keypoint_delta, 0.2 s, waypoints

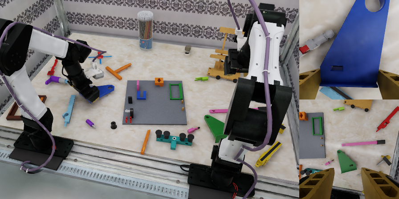R 277 512 637, 1 91 40, 100 1 -5, 42. L -265 727 773, 13 98 13, 71 0 -70, 85. Camera 755, 0 70 71, 100 1 0

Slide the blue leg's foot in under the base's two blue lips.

R479494536513491521503493511 L503473503476498532534499474
